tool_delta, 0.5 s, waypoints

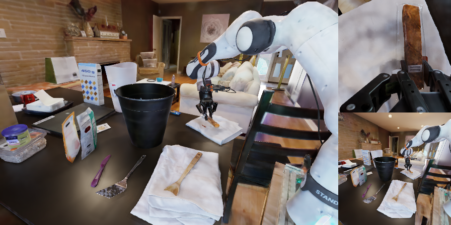R 252 411 878, 16 88 -44, -96 3 -29, 27. Camera 487, 2 40 92, 100 -4 0

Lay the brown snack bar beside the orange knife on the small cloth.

R471479497516499464473
